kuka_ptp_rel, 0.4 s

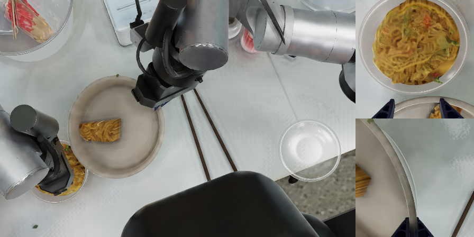R joints -65 -47 50 -103 -86 82 -36, 333 -42 128, -5 36 -93, 16 -92 -36, 7. L joints -60 63 -52 -123 77 88 -76, 301 152 117, 1 -4 -100, 100 7 1, 45. Camera 137 -8 1063, 17 -6 -98, -36 -93 0

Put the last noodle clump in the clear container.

R: GRIP(0.0)
L: PTP_REL {A1 0.17, A2 -0.77, A3 1.63, A4 2.38, A5 1.80, A6 -5.10, A7 14.32}
L: GRIP(42.6)
